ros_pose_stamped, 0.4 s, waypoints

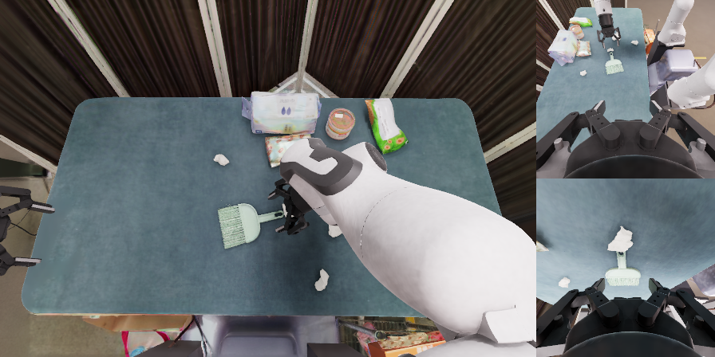R 438 -54 80, -15 58 -80, -97 -24 1, 85. L 326 379 318, 1 -56 -83, -100 -2 1, 85. Camera 234 -36 850, 37 0 -93, 2 -100 0
right_pose: {position: {x: 0.4380, y: -0.0545, z: 0.0799}, orientation: {x: -0.747, y: 0.585, z: 0.252, w: 0.193}}
right_gripper: {position: 0.0849}
left_pose: {position: {x: 0.3265, y: 0.3785, z: 0.3178}, orientation: {x: 0.685, y: -0.667, z: 0.208, w: 0.207}}
left_gripper: {position: 0.0849}

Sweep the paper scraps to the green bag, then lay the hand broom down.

right_pose: {position: {x: 0.4441, y: -0.0428, z: 0.0673}, orientation: {x: -0.743, y: 0.575, z: 0.273, w: 0.207}}
